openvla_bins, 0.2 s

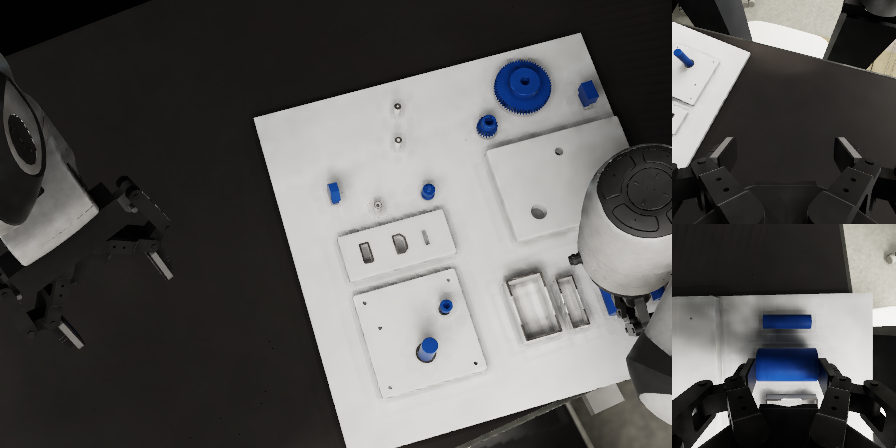R 283 56 1001, 20 24 95, 26 92 -29, 55. L -184 67 847, 30 62 73, -77 61 -20, 85. Camera 1017, 0 -30 -95

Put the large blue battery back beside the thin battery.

128 127 123 128 128 128 206 128 128 128 128 128 128 255
